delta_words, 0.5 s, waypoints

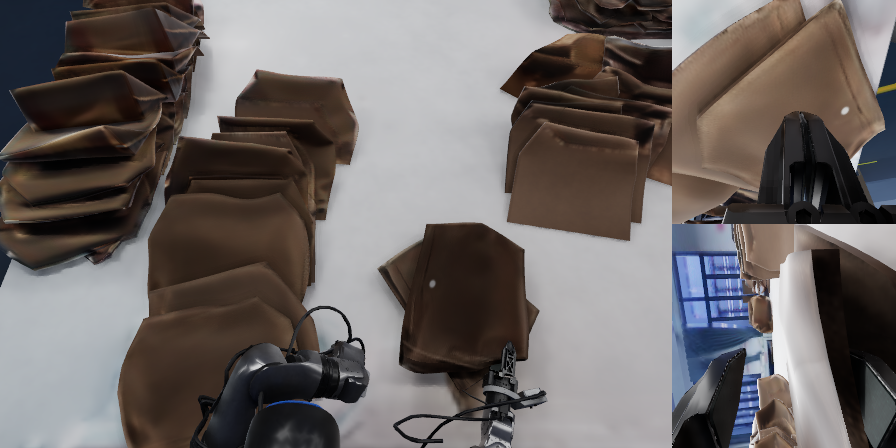R 390 935 207, 32 9 94, -4 100 -8, 56. L -34 876 142, -38 93 0, -27 -11 -96, 0. Camera 1028, 2 87 49, 100 -2 0

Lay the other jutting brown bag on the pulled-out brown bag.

R left 6 tipnear 1 ccw 1 tipright 1 open 1 L right 1 up 1 away 2 tipaway 0 open 40
